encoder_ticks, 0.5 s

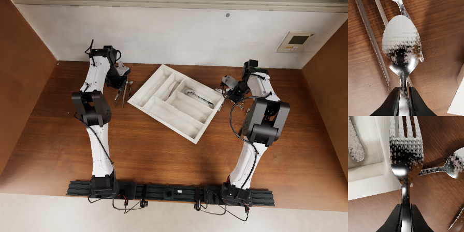R joints -9 128 107 -58 -11 -56, 477 -295 72, 20 16 -97, 73 -68 4, 9. L joints 5 142 140 -82 2 25, 499 294 83, 6 -3 -100, -33 -95 1, 10. Camera -29 -22 819, 45 2 -89, 5 -100 0
1945,3499,3261,1385,1921,1408,9,2101,3666,3636,1118,2067,2329,10

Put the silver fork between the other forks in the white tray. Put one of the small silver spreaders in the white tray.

2041,3406,3200,1394,1916,1468,0,2037,3623,3619,1119,2061,2307,0
